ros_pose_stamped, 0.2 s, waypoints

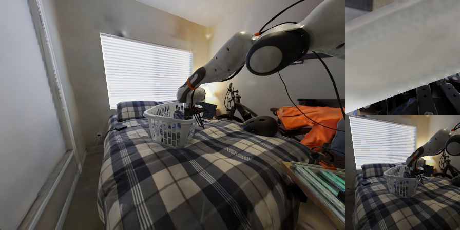R 609 -448 110, 6 -2 -100, 54 84 1, 0. Camera 470 332 415, 30 -92 -24, -95 -31 0
pose: {position: {x: 0.6090, y: -0.4476, z: 0.1105}, orientation: {x: 0.280, y: 0.960, z: -0.001, w: 0.030}}
gripper: {position: 0.0000}

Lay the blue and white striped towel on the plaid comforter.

pose: {position: {x: 0.6075, y: -0.4470, z: 0.1399}, orientation: {x: 0.278, y: 0.960, z: 0.003, w: 0.029}}
gripper: {position: 0.0404}
